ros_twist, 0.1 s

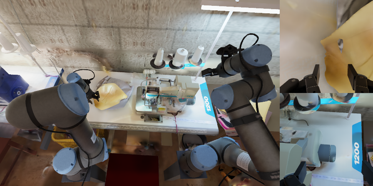R 372 -409 427, 48 0 -88, 1 -100 1, 87. L 453 311 34, 6 -19 -98, 30 -93 20, 48. Camera -145 7 1018, 56 -4 -82, -3 -100 3

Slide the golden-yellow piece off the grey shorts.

right_twist: {linear: {x: 0.000, y: 0.000, z: 0.000}, angular: {x: 0.00, y: 0.00, z: 0.00}}
right_gripper: {position: 0.087}
left_twist: {linear: {x: -0.003, y: 0.002, z: -0.013}, angular: {x: 0.00, y: 0.00, z: 0.00}}
left_gripper: {position: 0.048}
